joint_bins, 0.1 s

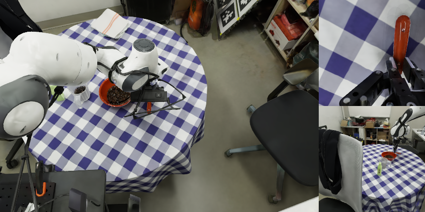R joints -38 68 -7 -76 8 143 -42, 511 -483 36, -3 -1 -100, 7 100 -1, 17. Camera 15 -503 931, 46 -2 -89, -5 -100 0

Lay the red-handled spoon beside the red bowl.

128 129 128 128 128 128 128 1
